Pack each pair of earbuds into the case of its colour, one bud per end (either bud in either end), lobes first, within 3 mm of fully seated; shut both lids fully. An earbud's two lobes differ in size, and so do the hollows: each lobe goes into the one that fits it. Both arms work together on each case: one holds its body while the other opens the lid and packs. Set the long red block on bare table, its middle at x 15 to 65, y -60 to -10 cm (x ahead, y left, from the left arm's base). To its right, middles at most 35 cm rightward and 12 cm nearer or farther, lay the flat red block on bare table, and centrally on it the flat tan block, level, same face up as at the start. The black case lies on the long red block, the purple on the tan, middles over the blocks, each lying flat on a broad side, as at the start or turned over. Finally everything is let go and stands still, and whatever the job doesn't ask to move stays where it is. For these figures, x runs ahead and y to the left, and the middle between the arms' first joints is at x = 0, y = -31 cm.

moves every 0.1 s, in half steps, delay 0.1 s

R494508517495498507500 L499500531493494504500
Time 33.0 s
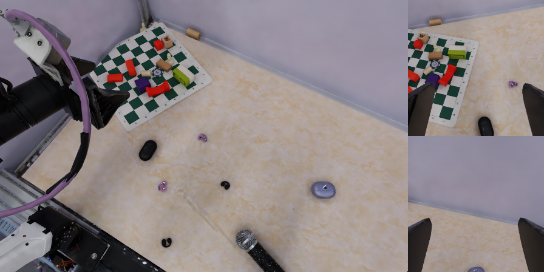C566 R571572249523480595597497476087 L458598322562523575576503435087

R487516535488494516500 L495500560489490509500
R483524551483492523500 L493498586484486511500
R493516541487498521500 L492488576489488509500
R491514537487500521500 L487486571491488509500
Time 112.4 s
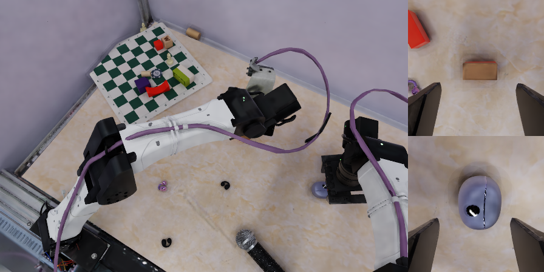C566 R587677290534594498497499400072 L530660333512576564598501480074

hold
hold
hold
hold
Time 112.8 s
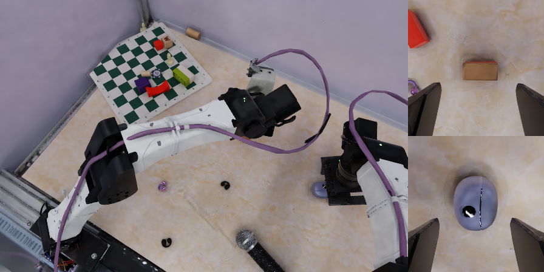C566 R587677289534594497497498400072 L530661333512576564598501480074

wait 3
R499498503
R499498503
R499498503
R499498503
R499498503
R499498503
hold
R501512502
R503522501
R504530500
R505528502
R505526504
R503524505
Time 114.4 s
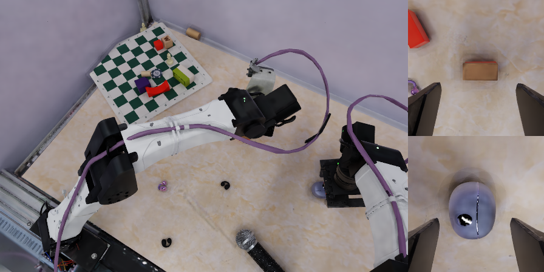C566 R587681288534594497496498400072 L530661333512576564598501480074

R502522503
R501522506
R502524503
R501526502
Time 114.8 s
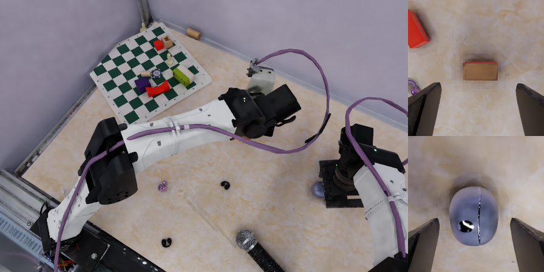C566 R587683288534594498496499400072 L530661333512576564598501480074

R500522500
R499514503
R499510503
R499508503
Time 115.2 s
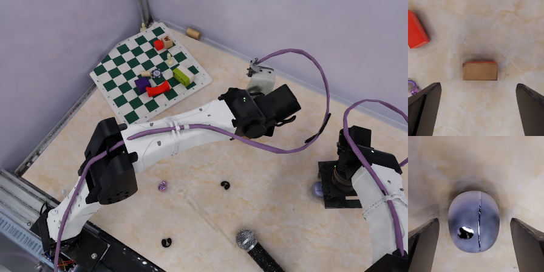C566 R588685288534594498496499400072 L530660333512576564598501480074

R499508503
R498508501
R498508501
R498504501
hold
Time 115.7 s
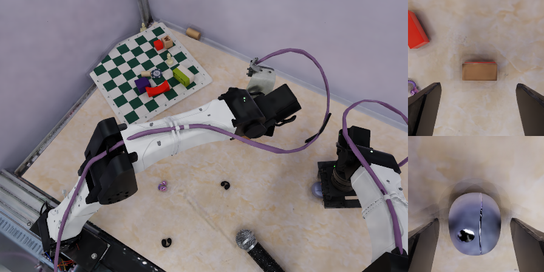C566 R588685288534594498496499400072 L530660333512576564598501480074

hold
hold
R498500501499500503460
R500500500501500502460
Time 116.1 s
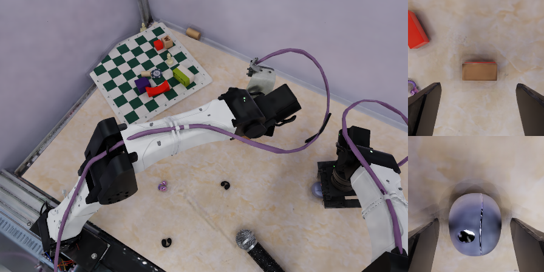C566 R588686288534594498497499400067 L530660333512576564598501480074

R500500500501500502460
R500500500501500502460
R498500501501500502460
R500500500501500502460
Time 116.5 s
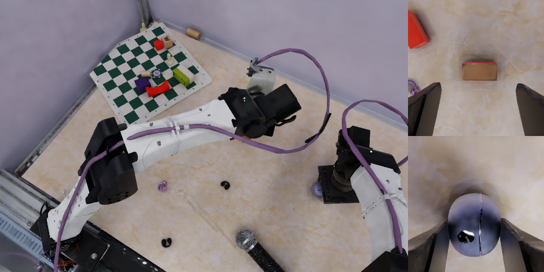C566 R588686288534594498497499400049 L530660333512576564598501480074

R500500500
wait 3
R499468503
R499438503
R497420502499490503490
R497406502499478503490
R493424495497464506490
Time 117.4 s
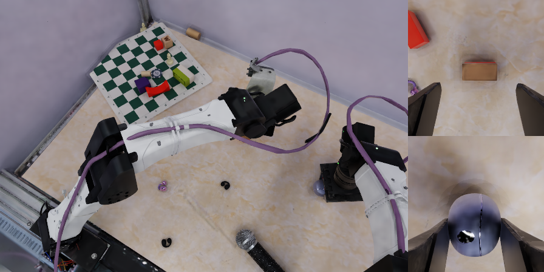C566 R587681289532595498499498400049 L530660333512576564598501480074

R490438490496454509490
R489448492499448507490
R491450500504446507490
R491450505507444505490
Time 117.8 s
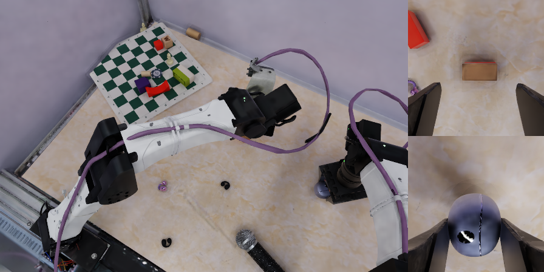C566 R586679287527596499518493402049 L530660333512576564598501480074

R494454506507442505490
R497458506509442504490
R498460508511442503490
R499460510513442502490
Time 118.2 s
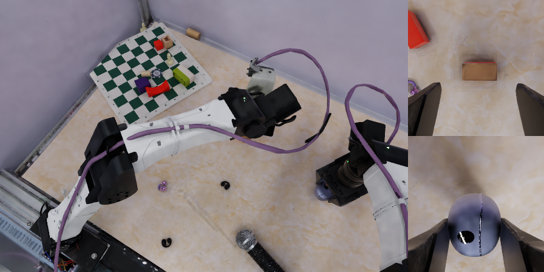C566 R585678286521598504543494410049 L530660333512576564598501480074

R498458513514440501490
R500458516516440500490
R500458516516440500490
R503458517518442499490
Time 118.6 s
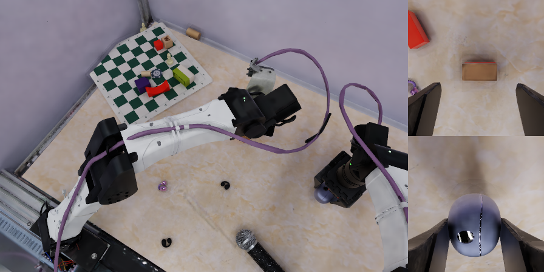C566 R584679286515598509566497425049 L530660333512576564598501480074

R504458519520442498490
R505458520520442495490
R504456523520440495490
R505456525522440495490
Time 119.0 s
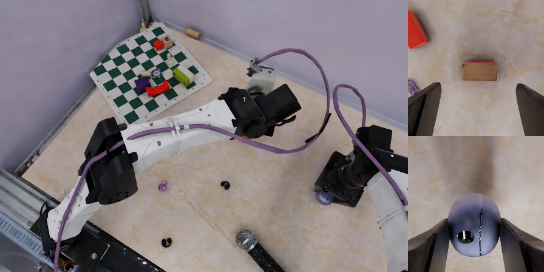C566 R584679286510598515583500444049 L530660333512576564598501480074

R505456525524440494490
R505458525524442494490
R506458527526442493490
R506476531526446493490
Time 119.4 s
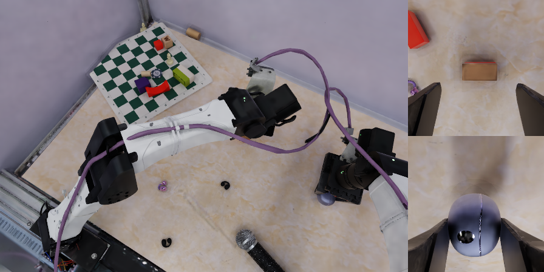C566 R585679286505598520595502468049 L530660333512576564598501480074

R505492529525452491490
R505492529521464493490
R505492529521478493490
R506488531520488495490
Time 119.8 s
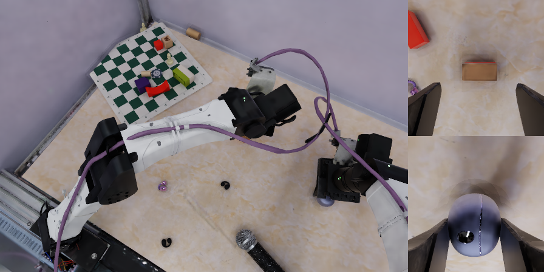C566 R585683286501597525599502488049 L530660333512576564598501480074

R503494526519494496490
R502492524515496498490
R502488524515498498490
R502490524514498497490
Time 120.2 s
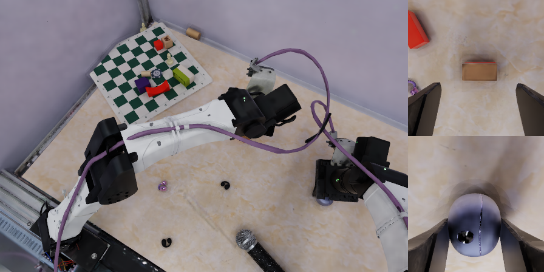C566 R585685287501596527600502492049 L530660333512576564598501480074

R500496521511498499490
R500500516511498499490
R499502514509498500490
R498502513509498500490
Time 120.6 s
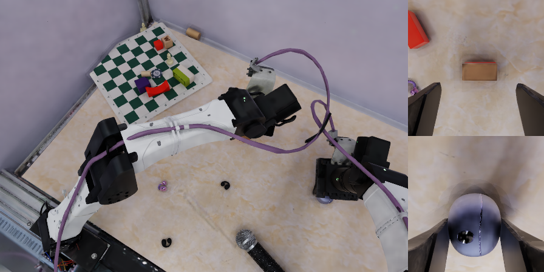C566 R586686289501596529600501492049 L530660333512576564598501480074

R498502513507498501490
R497502511507498501490
R497502511
R496502509
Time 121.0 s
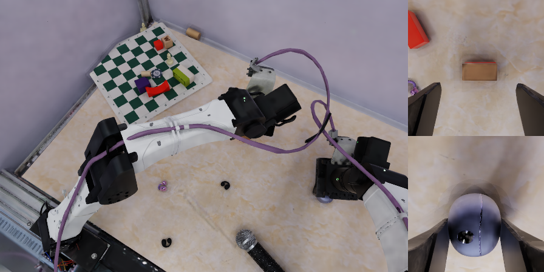C566 R586686289501595531600501492049 L530660333512576564598501480074

R498502508
R498502508
R496502509
R496498509
R498494508
R498494508504500500524
R498494508504500500524
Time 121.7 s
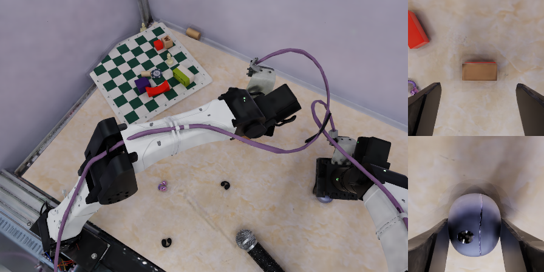C566 R586686289501595531600501492049 L530660333512576564598501480074

R496494509504500500523
R498494508
R498494508
R498494508
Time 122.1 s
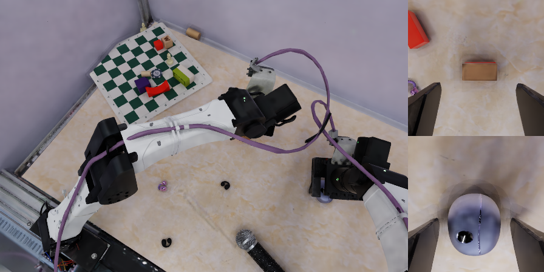C566 R586686289501595531600501492072 L530660333512576564598501480074

R498494508
R497494506
R496494505
R496494505
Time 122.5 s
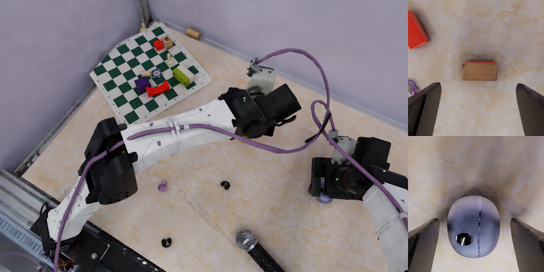C566 R586686290502595532600501492072 L530660333512576564598501480074

R496492505
R497492504
R499492503
R501492502
R501492502
R501492502
R499492503
R499492503
R501494502
R501494502
R501494502
R501494502
R501496502
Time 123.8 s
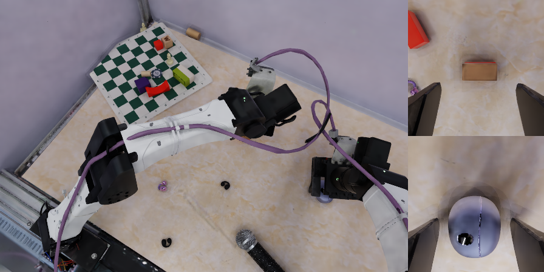C566 R586686290501595532600501492072 L530660333512576564598501480074

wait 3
R500478500 L469480518498502501500
R500456500 L438460532494504501500
R501438502 L417446540492504502500
R502426503 L406430541490506499500
